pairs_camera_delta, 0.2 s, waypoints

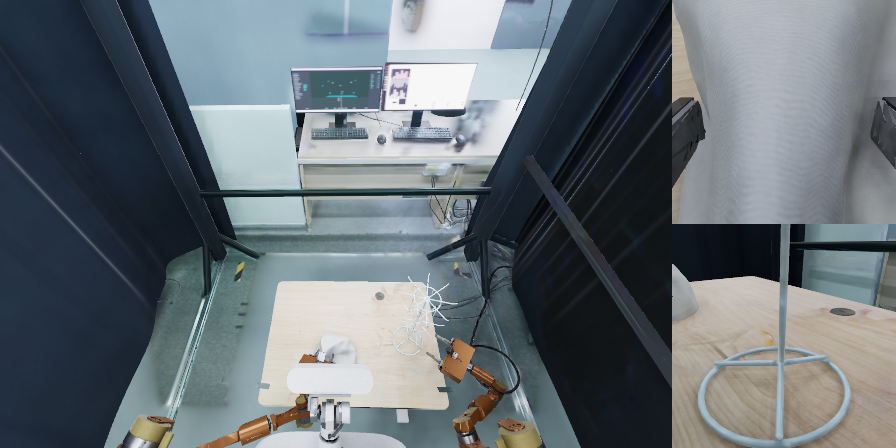R 427 531 1351, -81 -41 42, 59 -60 54, 84. L -46 569 1346, 25 -18 95, 95 22 -21, 58. Camera 1450, -2 -68 -73

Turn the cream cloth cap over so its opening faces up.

R: position x=+0 y=+0 z=+0 | L: position x=-1 y=-8 z=-9 rotation rx=+0.1 ry=+0.1 rz=+0.0 grip=-40
